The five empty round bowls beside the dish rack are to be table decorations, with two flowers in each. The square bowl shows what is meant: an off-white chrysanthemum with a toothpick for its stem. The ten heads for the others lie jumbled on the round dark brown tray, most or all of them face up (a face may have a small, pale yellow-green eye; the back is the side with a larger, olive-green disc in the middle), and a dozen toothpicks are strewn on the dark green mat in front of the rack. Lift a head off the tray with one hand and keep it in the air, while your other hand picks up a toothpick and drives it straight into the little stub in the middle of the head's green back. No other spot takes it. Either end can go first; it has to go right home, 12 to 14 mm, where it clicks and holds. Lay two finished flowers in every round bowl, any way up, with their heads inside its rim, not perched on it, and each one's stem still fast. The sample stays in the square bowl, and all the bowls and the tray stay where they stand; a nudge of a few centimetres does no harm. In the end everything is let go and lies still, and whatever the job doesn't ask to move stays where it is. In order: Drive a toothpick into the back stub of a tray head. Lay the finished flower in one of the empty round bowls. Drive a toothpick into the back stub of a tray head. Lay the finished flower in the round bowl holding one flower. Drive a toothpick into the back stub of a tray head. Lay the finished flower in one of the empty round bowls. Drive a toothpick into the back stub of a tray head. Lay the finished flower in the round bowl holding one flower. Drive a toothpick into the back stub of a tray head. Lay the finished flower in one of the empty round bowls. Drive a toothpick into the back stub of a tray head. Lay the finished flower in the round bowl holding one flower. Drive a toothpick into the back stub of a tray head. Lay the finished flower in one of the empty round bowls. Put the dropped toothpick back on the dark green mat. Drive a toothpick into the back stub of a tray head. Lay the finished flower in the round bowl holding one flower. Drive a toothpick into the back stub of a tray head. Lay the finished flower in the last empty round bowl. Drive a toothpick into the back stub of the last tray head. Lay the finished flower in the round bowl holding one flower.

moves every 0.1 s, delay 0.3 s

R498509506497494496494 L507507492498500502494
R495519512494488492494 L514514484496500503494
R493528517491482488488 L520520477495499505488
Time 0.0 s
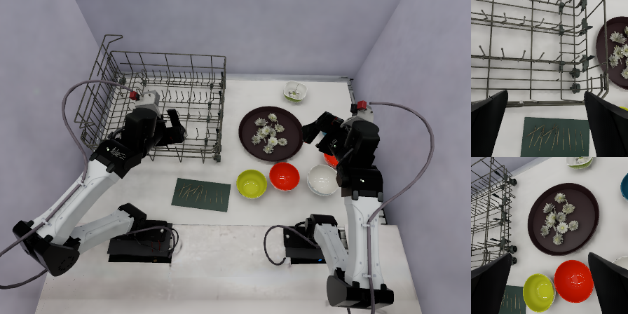C563 R570667361489540591589544491090 L456681368516551584597475497090

R491531520490479486488 L518524475494496506488
R491530519491477486488 L513525477494493506488
R490526518492476485488 L510524478494491507488
R489522517494475485488 L509524479495491507488
R489517517495474485488 L510523478496491507488
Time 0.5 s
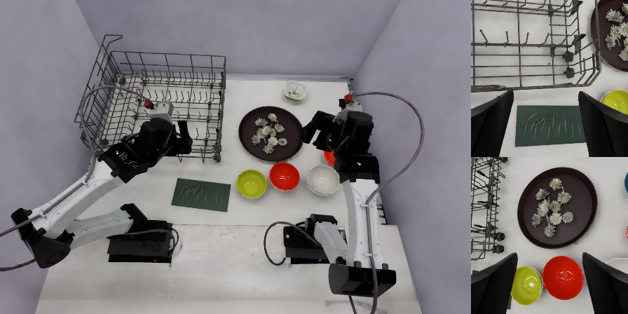C563 R569677366482553583594534498075 L465686361519557580597479492075

R488513518496474486493 L510520479496491506488
R488513519496474486500 L510519479497491506488
R488515519495474487500 L511517480497491506488
R488517518494474487500 L513514480498491505488
R488517518494474487500 L514510481499492504488
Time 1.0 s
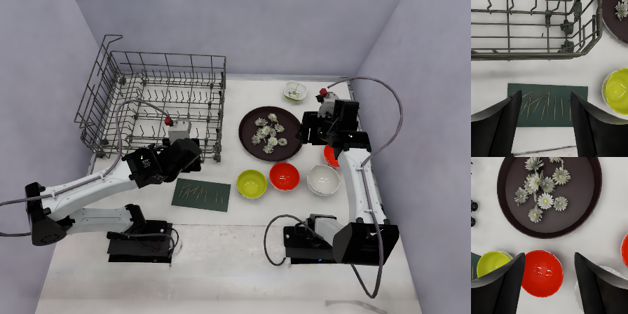C563 R568691373473569567596520518058 L473697350513565574599487494054

R488518518493474487500 L515510481499492504488
R489518517493475487500 L515510482499492504488
R491519517493475486500 L515511482499493504488
R493520516492476486500 L514513484500493504488
R494520516492476485500 L512514485500494503488
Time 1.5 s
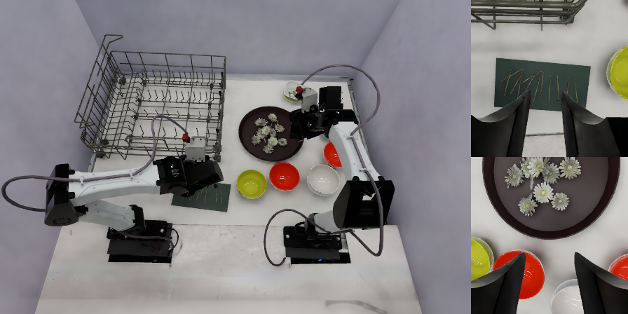C563 R564702381468582548590509543058 L481706339505572569600495498033

R494521516491476485500 L510517489501495503490
R495522515491476485500 L508520491501496502495
R496522513491477485500 L506523495501497501500
R497520511492480487500 L504525497502497500500
R498514507493483489500 L501524499
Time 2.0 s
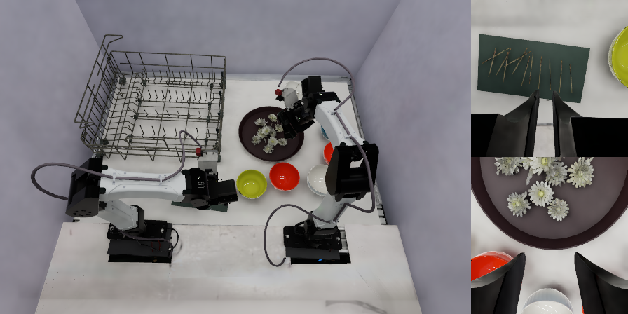C563 R561713389471591529575503566058 L487715332498576565600501501014

R499510504495487492500 L501520500
R500507501496490494500 L502514501
R499506500497493495500 L502512502
R498506500498494496500 L501510502
R497505501498495497500 L499509501
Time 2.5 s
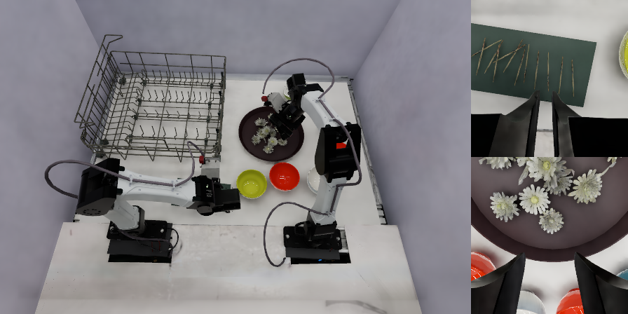C563 R560722394479597515560501580058 L488724330496576565600502504014

R497504502499495498500 L498509501
R498504503499496498500 L498508501
R497504504499496498500 L498509501
R497501504500496498500 L498506502
R496498504500497499500 L498504502
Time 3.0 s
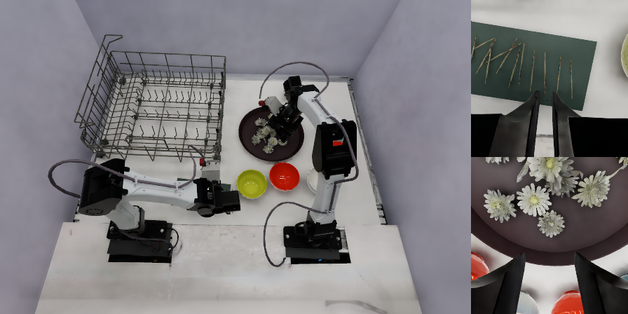C563 R560727394482598511556501583058 L488728330497576565600501504014

R496495504 L497501502
R497494504 L497501501502500502500
R497495503 L496501501502500503500
R497496501 L496501501502500503500
R497496501 L496501501502500503500
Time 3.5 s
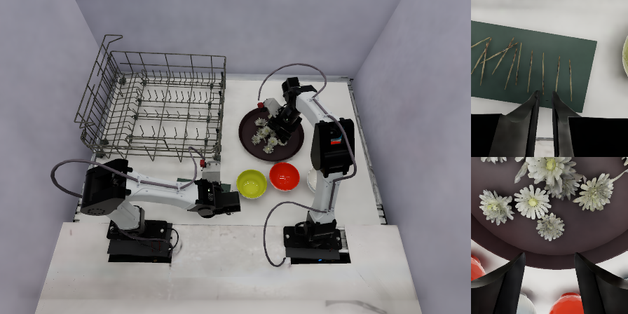C563 R560728394483598509554501584058 L489730330498576565600500504014

R498498498 L496499502
R499499498 L497498502
R501500497 L497498503
R501500498 L497498502
L498499502
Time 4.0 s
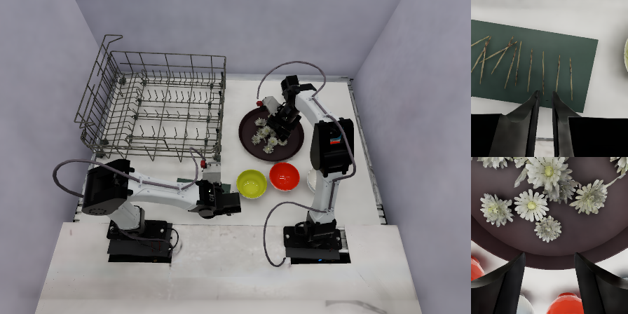C563 R559727395483598510553500585058 L489730330497576565600501504014

L498499501
hold
hold
hold
hold
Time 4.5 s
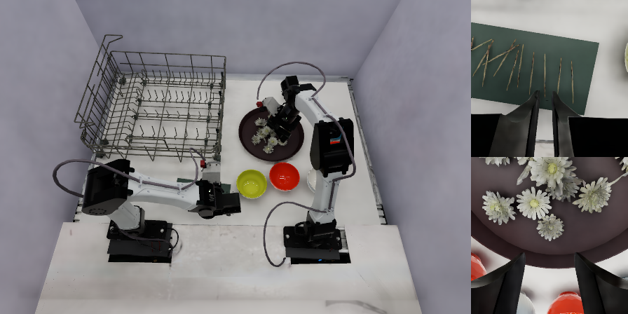C563 R559727395483598509553501585058 L488730331496575566600501504014

hold
L500503500
L500506501
L500507502
L501509502
L502510503
L503510503500501499500
L504510503
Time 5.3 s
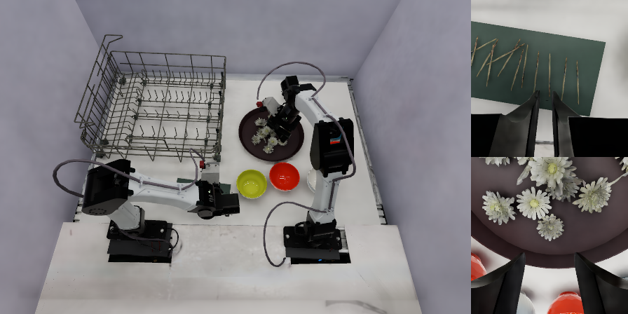C563 R559727395483598509553501585058 L487731331495575566600503504014

L504510504
L504509504500502498500
L503509505
L504509505
L500500500500500500500
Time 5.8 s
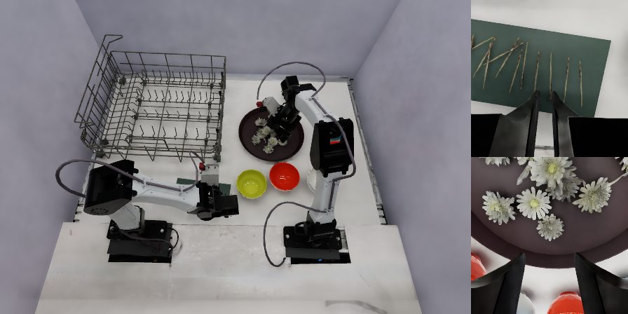C563 R559727395483598509553501585058 L486734330495575566600503504014

L500500500
hold
L501499501
L501499501
R495505504498500495500 L501499502
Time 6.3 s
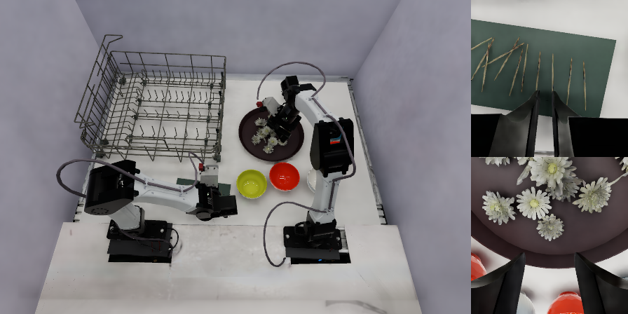C563 R559727395483598509553501585058 L486736331496575566600503503014

R491510507495500491500 L502500501
R490516506494500490500 L502500502
R492521499493501491500 L502500501
R498519492493502493500 L502500501
R502510493495503495500 L502500501
R502507496497502497500 L501500501
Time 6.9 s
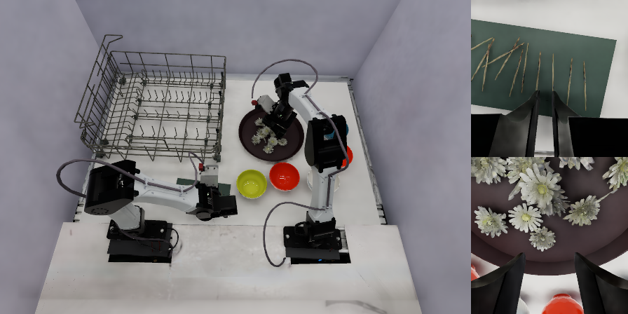C563 R556729399488599509552498586058 L486736331496575566600503503014

R500507496498502498500 L502500501
R500510496 L502500501
R499512495 L502500501
R499515495 L502500501
R499515494 L502500500
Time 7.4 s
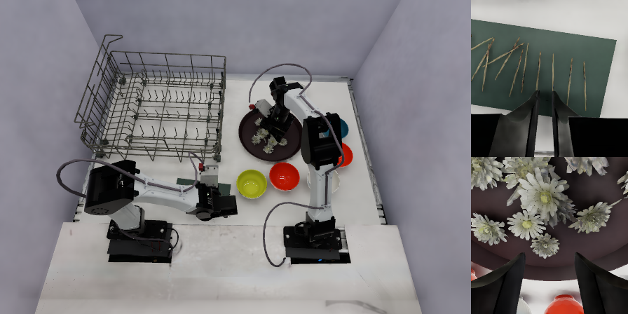C563 R556734398493600505552500585058 L486736331495575566600503503014

R499514493497501499500
R500512491497501499500
R500511491497501499500
R500510491497501499500
R500508491497501499500
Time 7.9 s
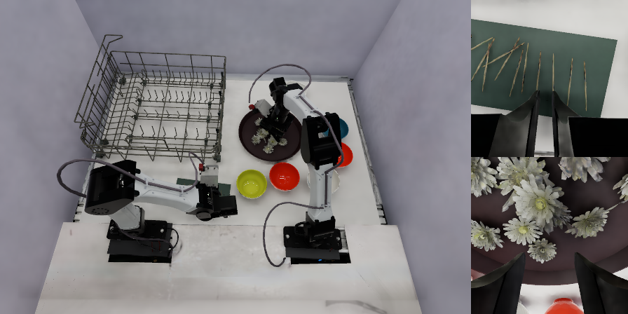C563 R556735399493600506552498585058 L485736331495575566600504503014

R500507492497501499500
R499504495
R500502497
R500502498
R501502499
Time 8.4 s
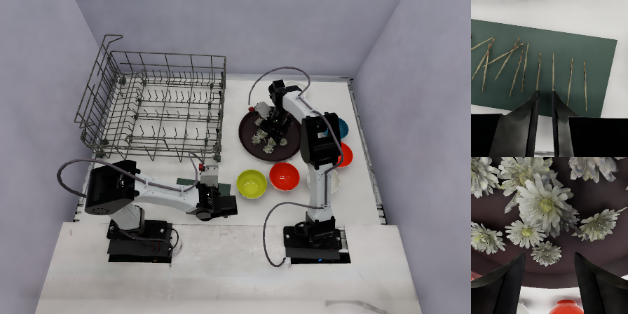C563 R556737397494600504553500585058 L485736331495575566600504503014

hold
hold
hold
hold
hold
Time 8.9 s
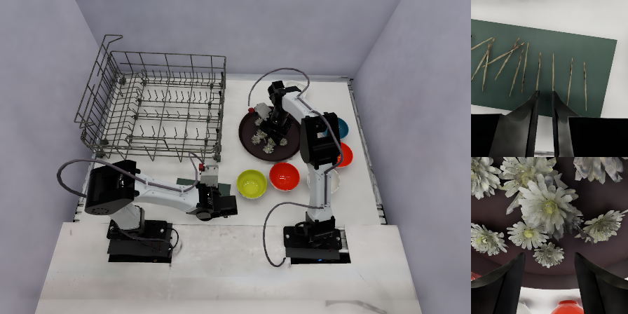C563 R556738397494600503553500585058 L485736331495575566600504503014

R500500500
R500502500
R500502500
R500502500
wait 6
R500502500
R500504500
R500503500
R500502500
hold
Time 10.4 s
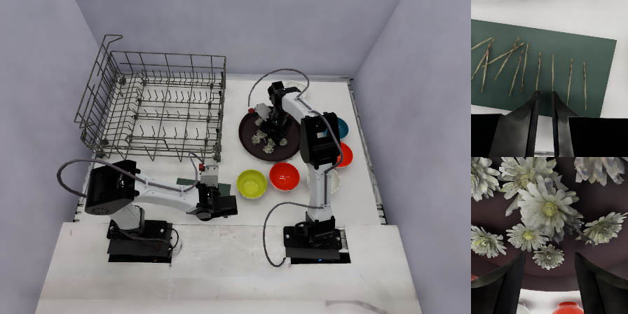C563 R556739397494600503553500585058 L486736331495575566600503503014

hold
hold
R500502501
R500504500
R500504500
R500503500
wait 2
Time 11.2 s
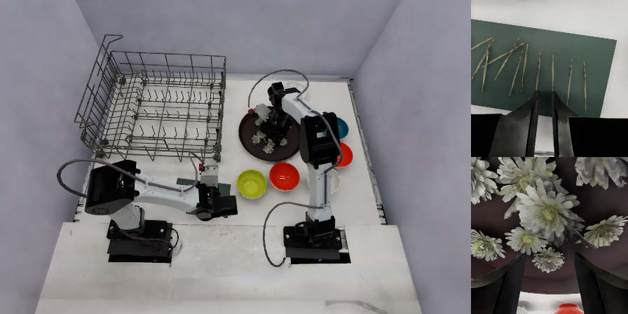C563 R556740397494600503553500585058 L486736331495575566600503503014

hold
L500495500
L500491500
L501489501
L503486501500500498500
L504487502
L505488503
L506490504500501497500
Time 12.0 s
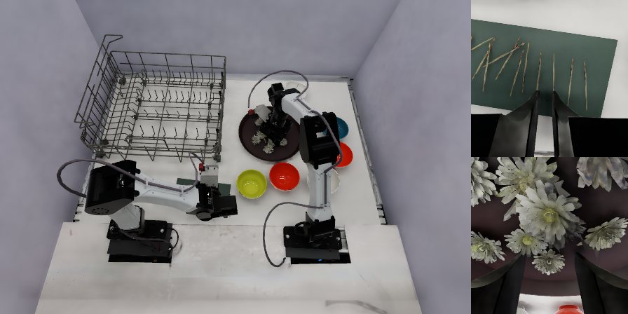C563 R556740397494600503553501585058 L485736331495575566600504503014

L507492506500501497500
L508494507500501497500
L509495507500501496500
L509495505500501496500
L508495503500501497500
L505495502
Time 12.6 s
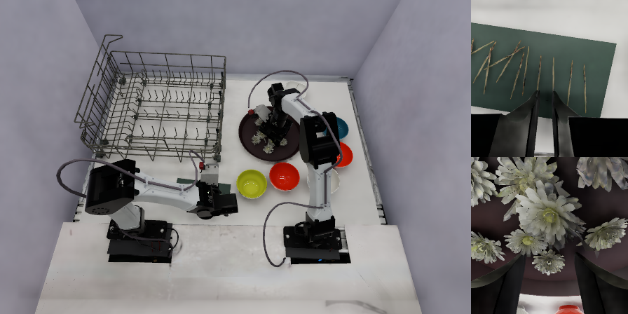C563 R556741397494600503553501585058 L486736332495575566600504503014

L504495501
L504495501
L504495501
L504496501
L505496501
L505496501
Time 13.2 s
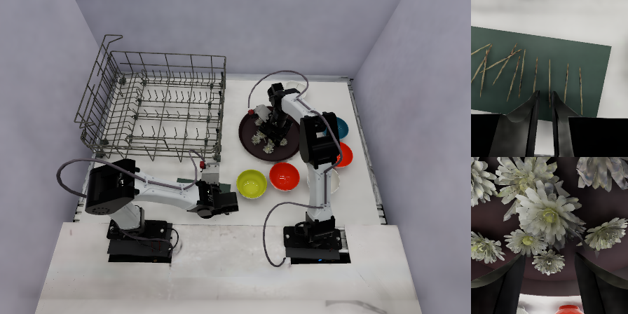C563 R556741397494600503553501585058 L486736333496574567600503503014

L504496500
L502497500
hold
hold
hold
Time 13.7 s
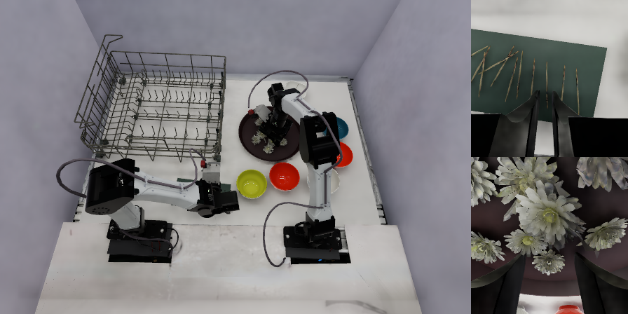C563 R556741397494600503553501585058 L487735333497574567600502502014

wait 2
L499503499
L499505498
L499507498
L498509498
L497509498
L496509498
L494509498
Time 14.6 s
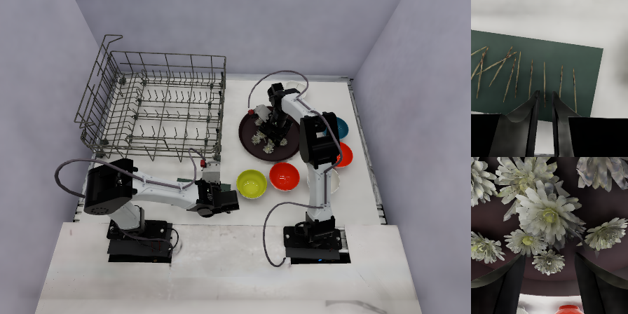C563 R556741397494600503553501585058 L488734333498574567600500502014

L494509497499500503500
L493509497499500503500
L493509497499500503500
L493509497499500503500
L494508498
L497506498
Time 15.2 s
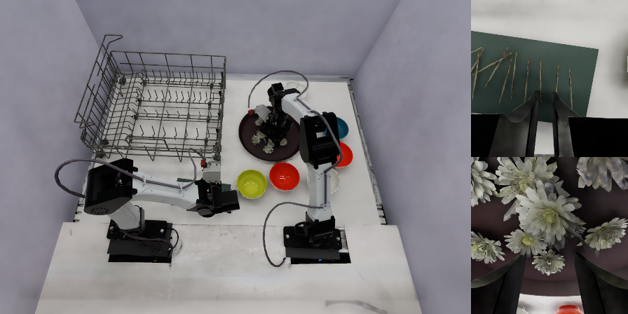C563 R556741397494600503553501585058 L489734333499574567600499502014

L499504499
L500502499
hold
hold
hold
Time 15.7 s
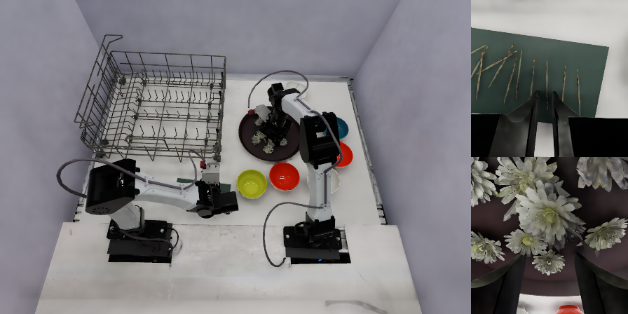C563 R556741397494600503553501585058 L487736333497574567600502502014

L500501500
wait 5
L500501500
L500502500
L500502500
hold
hold
hold
hold
L500501500
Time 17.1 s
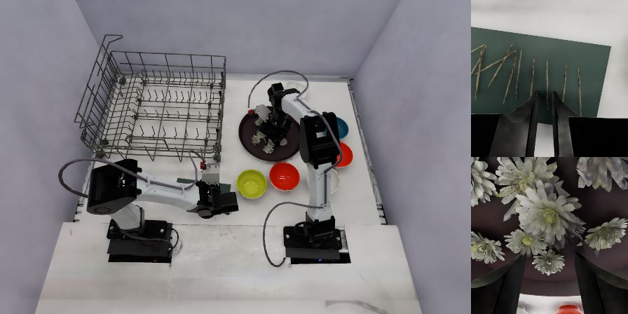C563 R556741397494600503553501585058 L487737333497575567600502502014

L500502500
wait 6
L500502500
hold
hold
hold
hold
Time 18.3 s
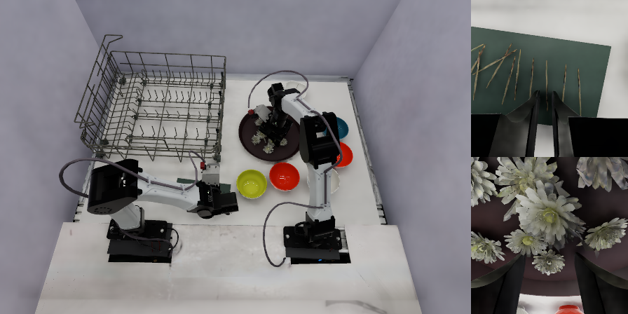C563 R556741397494600503553501585058 L487738333497575567600501502014

hold
hold
L500501500
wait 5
L500501500
L500502500
L500502500
hold
hold
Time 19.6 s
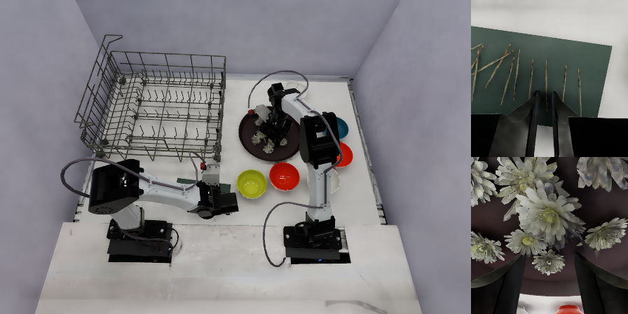C563 R556741397494600503553501585058 L487738333497575567600501502014

hold
hold
L500501500
hold
hold
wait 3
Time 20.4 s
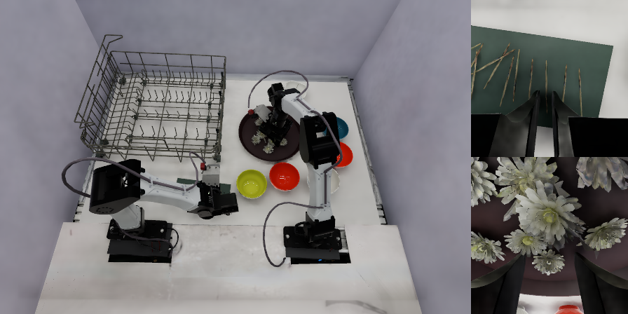C563 R556740397494600503553500585058 L487739333497575567600501503014

L500502500
L500502500
L500502500
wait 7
R503501498
R505502497
R507503496
R508504494
R507504493
R507502493
R506500494
R506500495
R506500495
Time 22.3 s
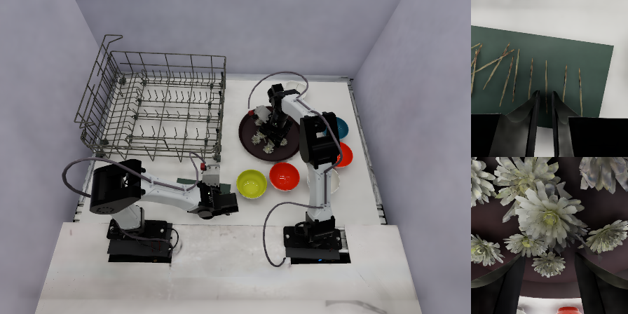C563 R556741397494600503553500585058 L487739333497575567600501503014

R506500494
R506500495
R506500495
R503500496
R502500496
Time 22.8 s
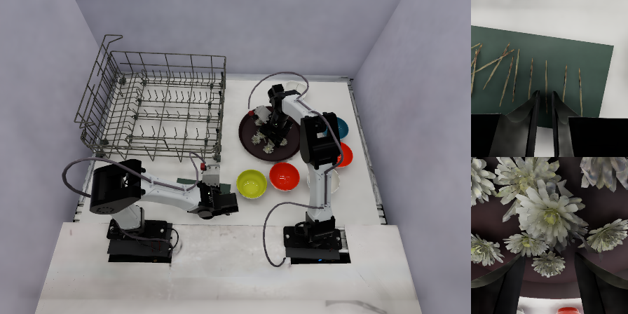C563 R557741396494600504553500585058 L487739333497575567600501503014

R501500496
R501500496
R501500497
R501500497
R501500497499500499494 L500502500500500500486
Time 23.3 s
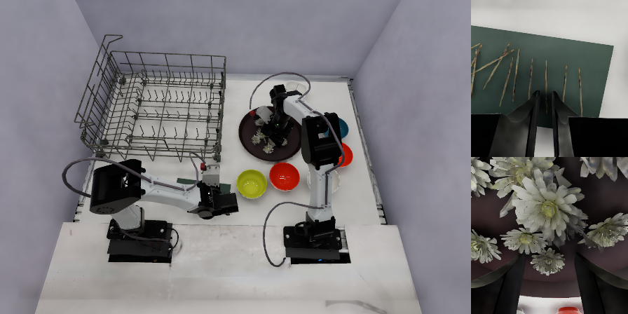C563 R557741396494600504553500585058 L487739333497575567600501503014

R501500498499500499494 L499502500500500500486
R500500498499500500488 L497502500499500501493
R500500499499500500488 L494502500
R500500500500500500488 L494502499499500503500
R499500500500500500488 L494502498499501503500
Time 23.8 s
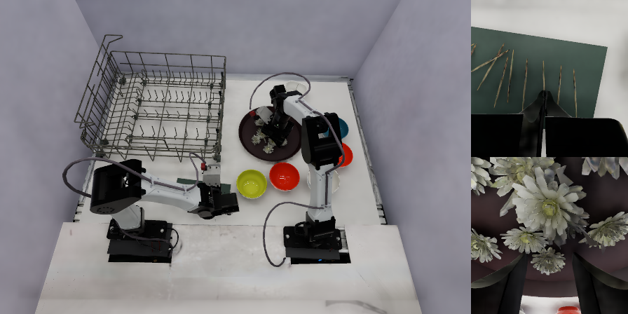C563 R558741396494600504553500585052 L489739333499574567600499503001

R499500501500500500488 L494502498499501503500
R498500501500500501488 L495501499
R498500501500500501488 L495501499
R498500502501500501488 L496501499
R498500502501500501488 L496501499
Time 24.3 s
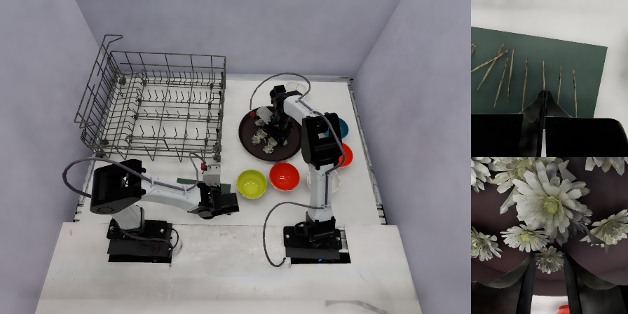C563 R558741395495600503553500585031 L489739333499574567600499503001

R498500502501500501488 L496501499
R498500502501500501488 L496501499
R498500502501500501494 L496501499
R499500502501500501494 L496501499
R498485502501500501494 L497490499499505501500
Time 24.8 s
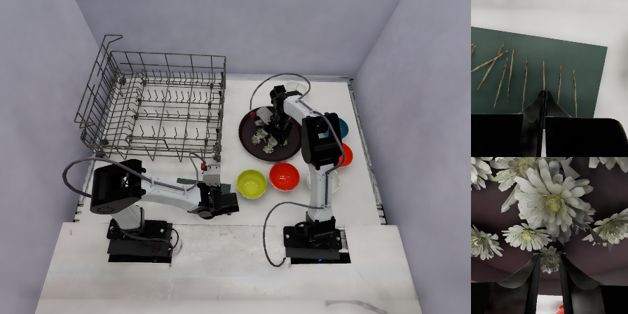C563 R558741395495600502553501585023 L489739333499574567600499503001

R497471501502499501504 L498478498499510500500
R493458500503499501500 L500471498498516498500
R490445501505498502500 L505465498497520494500
R485438501508497503500 L511465499497523491500
R480438498509496504500 L515470499496526489500
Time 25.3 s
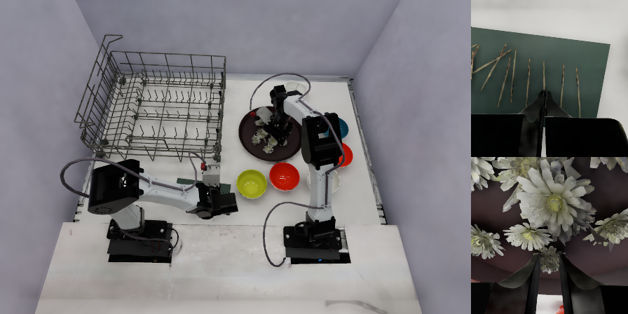C563 R558741394495600502553501585023 L487738333500575566600500499001

R476442494510495504500 L518473498496528488500
R474446492510495504500 L521473498496529486500
R474447491510496505500 L523469498499530485500
R475447491510496505500 L525466498501530484500
R476447490511496506500 L524463499507530484500
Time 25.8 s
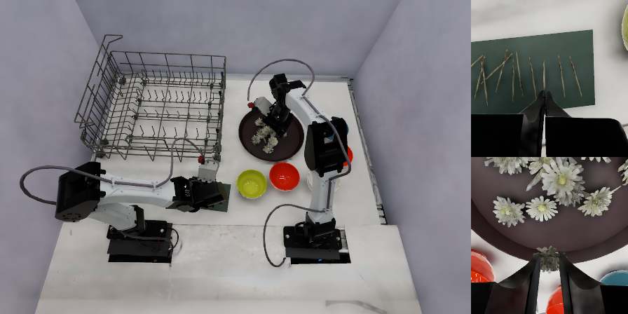C563 R553723394491599509549496587023 L486731332521579558597493476001

R476446488511496506500 L523461500511529483500
R477447485511496507500 L522459501515528483500
R477447484511496507500 L521456502517527482500
R479448483511496507500 L522454504518526482500
R479448482511496508500 L521452504519526481500
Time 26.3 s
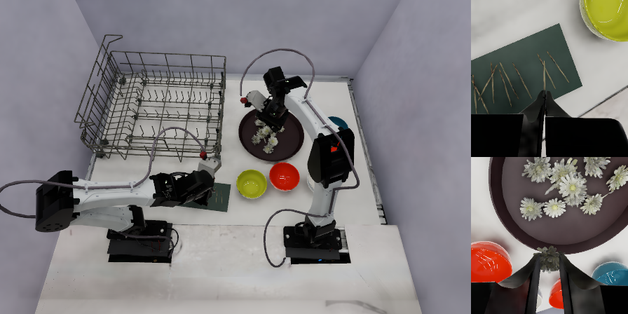C563 R545707390485597519543489589023 L489725331546575548584482448001

R481448480511495508500 L521451504520526481500
R482448478511495508500 L521450504520526480500
R483449476511495509500 L527444504519526479500
R484450475511495509500 L532439505518526477500
R485451474511495509500 L542430507516526474500
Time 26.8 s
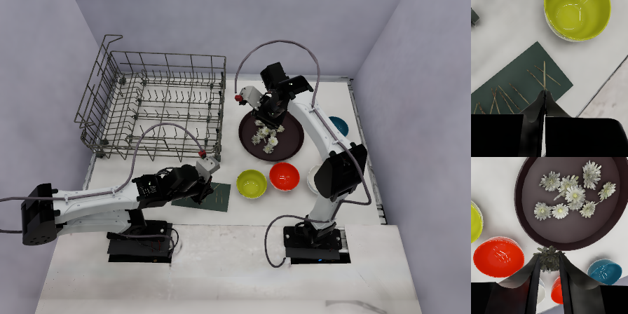C563 R538692383476593529538482591023 L491717332567560543565481426001

R489464482508497507500 L537438505513521477500
R489464482508497507500 L543428507512521475500
R492475489506499506500 L535434503512516478500
R492470484507498507500 L539424508513518475500
R494474488506498506500 L530435506513514479500
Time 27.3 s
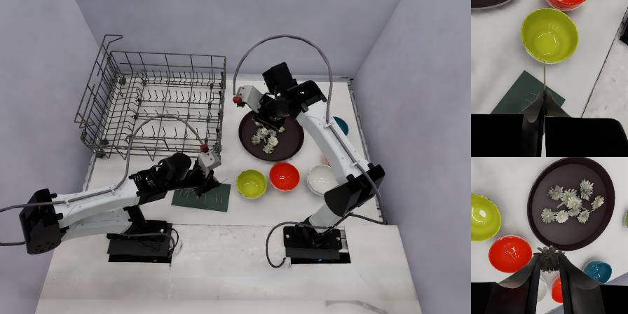C563 R534677373467587537533475591023 L498709334583547531544480413001

R493467482507497507500 L534428510513516476500
R493464477508496508500 L534424512515519475500
R493469481507497507500 L529430510515516477500
R494465477508496509500 L529425511517518475500
R496463475509496509500 L526425509519521475500
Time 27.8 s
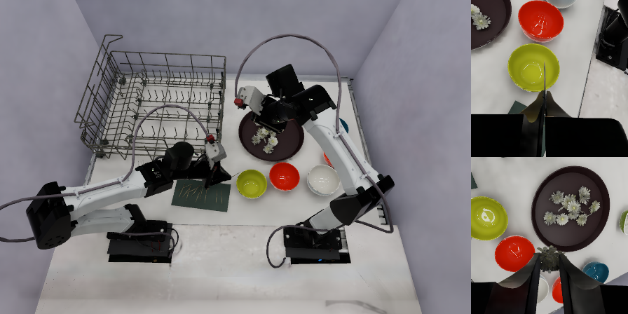C563 R532671368462583540532472591023 L507699337592533520528477407000

R495460470509495510500 L527422514522523474500
R496458466510494511500 L522424517525524474500
R499458465510494512500 L517428513527525475500
R498465471509495512500 L511434512529526476500
R496472476509495512500 L507439512530526478500
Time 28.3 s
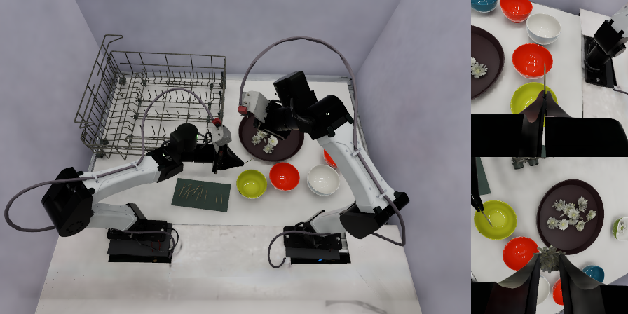C563 R531661358453577543528467590023 L517686344599516506509479403000

R491486488509495511500 L501448512532526480500
R486497497508495510500 L497456511532525482500
R485500505507496508500 L495462504528520485500
R482498511507496508500 L494467501524516488500
R481496514508497507500 L494469498522513490500
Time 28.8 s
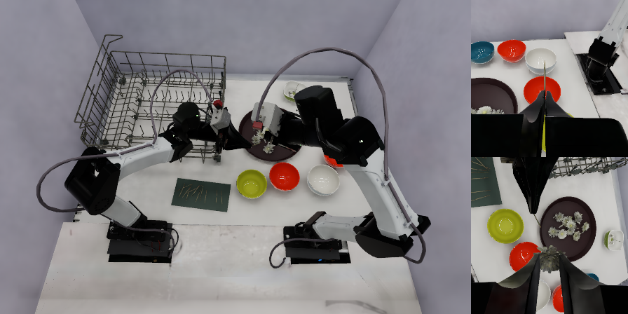C563 R533652346441566547525460588023 L521676354599498483483498401001

R483497514508497507500 L495471500520511490500
R485496513508497506500 L495475503518509491500
R486494512508497507500 L495478504516507492500
R486493512508497506500 L496478504515507493500
R487494512508498506500 L496476505515506493500
